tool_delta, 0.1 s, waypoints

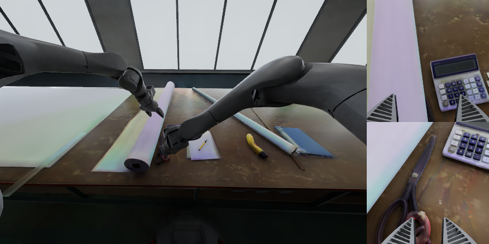R -101 565 447, -23 85 48, 90 0 43, 37. L -188 401 625, 9 87 49, 98 0 -18, 82. Base. Camera 639, 0 59 81, 100 0 0

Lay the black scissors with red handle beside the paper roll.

R493497510501499501493 L500501499499500500499 B500500499
